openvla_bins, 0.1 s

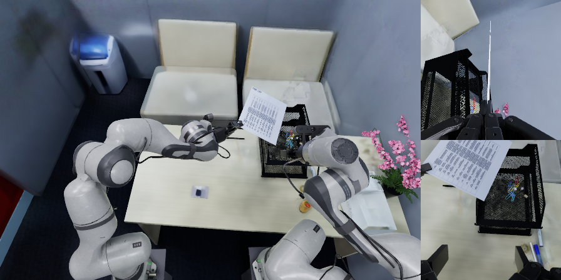R 337 56 1006, -2 7 100, 100 0 2, 88. L 144 -74 1231, 81 -38 44, 26 -44 -86, 2. Camera 1271, 2 -54 -84

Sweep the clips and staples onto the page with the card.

128 128 128 128 128 128 255 107 134 127 127 133 128 0
